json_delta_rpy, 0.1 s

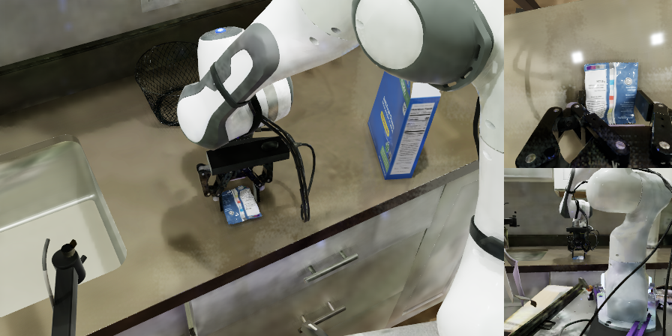R 404 269 9, -22 -4 -97, -12 99 -1, 69. Camera -243 352 824, 66 -11 -74, -16 -99 0

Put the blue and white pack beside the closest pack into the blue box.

{"arm": {"position": {"x": 0.0, "y": 0.0, "z": 0.4}}}
